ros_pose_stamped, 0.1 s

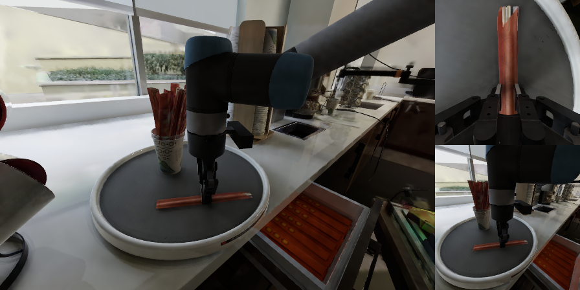R 582 183 44, -1 0 -100, -62 78 0, 15. Camera 427 456 309, 40 -82 -41, -89 -45 4
pose: {position: {x: 0.5817, y: 0.1828, z: 0.0441}, orientation: {x: 0.330, y: -0.944, z: -0.001, w: 0.002}}
gripper: {position: 0.0154}

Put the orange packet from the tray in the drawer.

pose: {position: {x: 0.5814, y: 0.1832, z: 0.0569}, orientation: {x: 0.331, y: -0.944, z: -0.001, w: 0.002}}
gripper: {position: 0.0001}
